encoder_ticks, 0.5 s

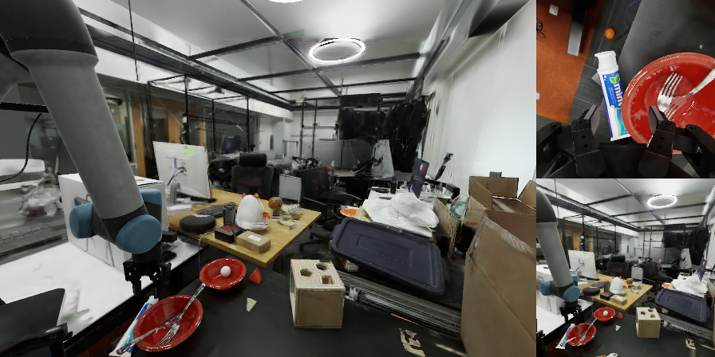R joints -162 -60 137 -162 -92 -23, 316 236 109, -9 -6 -99, 66 -75 -2, 56. Camera 237 -381 556, 65 73 -19, 75 -66 2
203,1369,3610,210,1006,1783,56

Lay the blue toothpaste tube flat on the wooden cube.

268,1462,3564,94,1025,1730,56
